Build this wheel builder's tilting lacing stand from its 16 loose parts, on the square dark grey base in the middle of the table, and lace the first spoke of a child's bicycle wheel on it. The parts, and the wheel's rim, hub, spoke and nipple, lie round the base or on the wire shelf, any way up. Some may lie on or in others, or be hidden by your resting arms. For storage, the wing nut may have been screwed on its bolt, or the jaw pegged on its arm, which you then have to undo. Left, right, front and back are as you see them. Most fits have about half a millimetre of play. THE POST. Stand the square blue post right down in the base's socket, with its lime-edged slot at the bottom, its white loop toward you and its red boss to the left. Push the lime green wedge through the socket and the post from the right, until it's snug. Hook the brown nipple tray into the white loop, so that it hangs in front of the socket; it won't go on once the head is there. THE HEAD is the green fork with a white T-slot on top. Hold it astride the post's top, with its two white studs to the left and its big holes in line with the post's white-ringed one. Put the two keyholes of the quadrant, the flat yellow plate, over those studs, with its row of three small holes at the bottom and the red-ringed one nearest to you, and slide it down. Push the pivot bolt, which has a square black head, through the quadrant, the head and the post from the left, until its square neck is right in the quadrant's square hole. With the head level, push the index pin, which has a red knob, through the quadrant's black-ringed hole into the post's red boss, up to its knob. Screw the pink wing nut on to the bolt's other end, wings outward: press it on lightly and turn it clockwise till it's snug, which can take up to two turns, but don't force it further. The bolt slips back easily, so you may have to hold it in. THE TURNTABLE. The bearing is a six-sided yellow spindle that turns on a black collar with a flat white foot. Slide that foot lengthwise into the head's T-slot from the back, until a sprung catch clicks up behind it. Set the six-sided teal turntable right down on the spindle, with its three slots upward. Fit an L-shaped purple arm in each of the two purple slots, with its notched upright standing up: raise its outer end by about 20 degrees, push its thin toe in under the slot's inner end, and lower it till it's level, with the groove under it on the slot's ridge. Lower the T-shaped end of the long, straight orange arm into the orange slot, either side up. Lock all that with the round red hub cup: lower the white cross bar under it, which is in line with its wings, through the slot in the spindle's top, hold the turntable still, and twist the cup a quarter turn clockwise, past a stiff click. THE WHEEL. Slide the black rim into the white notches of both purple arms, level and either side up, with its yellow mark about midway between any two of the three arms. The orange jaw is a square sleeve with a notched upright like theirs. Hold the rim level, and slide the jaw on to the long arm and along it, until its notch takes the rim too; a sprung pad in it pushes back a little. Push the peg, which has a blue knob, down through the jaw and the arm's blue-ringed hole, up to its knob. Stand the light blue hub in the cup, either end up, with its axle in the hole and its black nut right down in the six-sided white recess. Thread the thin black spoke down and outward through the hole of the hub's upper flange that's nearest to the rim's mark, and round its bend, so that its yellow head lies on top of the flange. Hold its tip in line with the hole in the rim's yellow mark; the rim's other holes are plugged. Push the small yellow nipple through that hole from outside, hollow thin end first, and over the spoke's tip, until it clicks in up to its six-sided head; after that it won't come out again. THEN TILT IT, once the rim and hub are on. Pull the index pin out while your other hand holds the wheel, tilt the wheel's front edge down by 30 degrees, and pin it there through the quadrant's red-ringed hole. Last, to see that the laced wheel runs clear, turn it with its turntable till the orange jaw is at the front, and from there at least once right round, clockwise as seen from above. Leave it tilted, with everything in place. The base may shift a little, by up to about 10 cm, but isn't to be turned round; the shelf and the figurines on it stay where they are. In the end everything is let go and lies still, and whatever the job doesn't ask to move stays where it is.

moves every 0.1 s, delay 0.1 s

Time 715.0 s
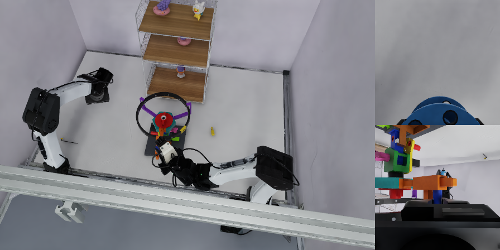C557 R471752387437526573425506434013 L394778467473586543595517527051

L529457498499529504490
L533454496500528502490
L538452495502527500490
L531459495503521499490
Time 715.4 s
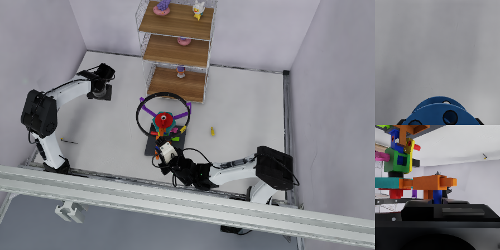C557 R471752387437526573425506434013 L402770467481587546598521501051

L533459494505517496490
L534458493505513494490
L540454493507512491490
L535458494507510491490
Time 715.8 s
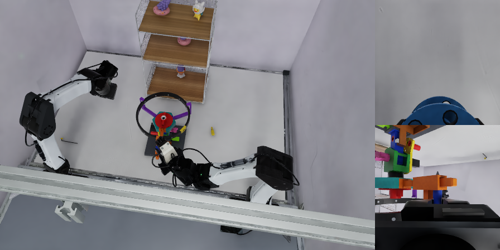C557 R471752387437526573425506434013 L410763465490586549597520485051

L534457492507509490490
L534456490507508489490
L539451489507509488490
L533456490507507489490
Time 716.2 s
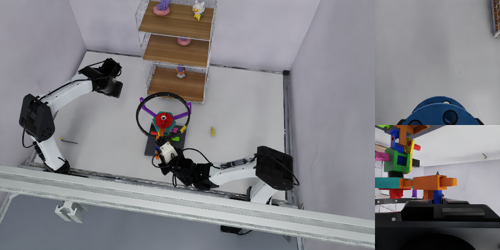C557 R471752387437526573425506434013 L419757463500585552596515477051

L533455487507507488490
L531455485506507488490
L536451482506508487490
L531455486506506488490
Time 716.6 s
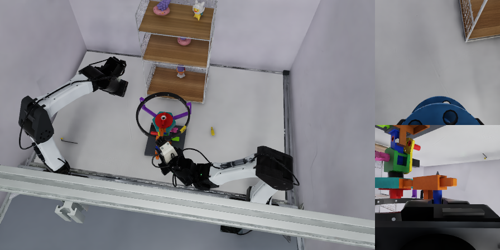C557 R471752387437526573425506434013 L428750460509583555595510469051

L531454483506506487490
L529455480505507487490
L534451476505508486490
L528455480505507487490
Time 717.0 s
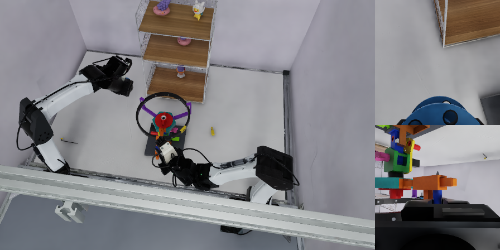C557 R471752387437526573425506434013 L437743456519581555592505462051

L529457478505508488490
L530461476505509490490
L536460471505511490490
L542464467505514492490
